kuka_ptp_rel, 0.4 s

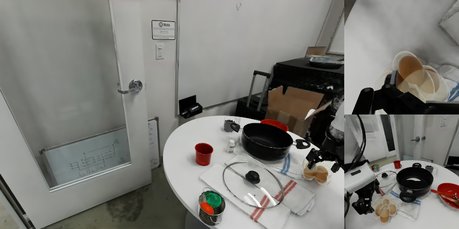R joints -13 46 -5 -143 -21 190 46, 376 -100 83, 0 0 -100, 68 73 0, 84. Camera 329 717 612, 72 -52 -46, -58 -81 1

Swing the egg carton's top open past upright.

PTP_REL {A1 0.05, A2 0.04, A3 -0.33, A4 -0.59, A5 -0.06, A6 0.66, A7 -0.17}
GRIP(84.0)
